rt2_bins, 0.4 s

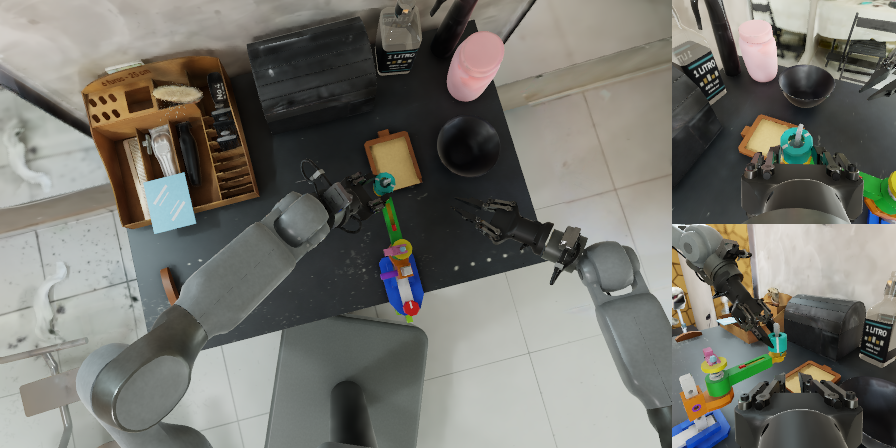R 618 -123 152, 31 89 -34, 94 -33 1, 21. L 639 38 134, 48 -52 -71, -72 -70 3, 45. Camera 421 114 1150, 12 1 -99, 14 -99 1

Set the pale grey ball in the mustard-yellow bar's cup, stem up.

0 128 128 128 128 128 128 195 127 128 121 128 128 128 169
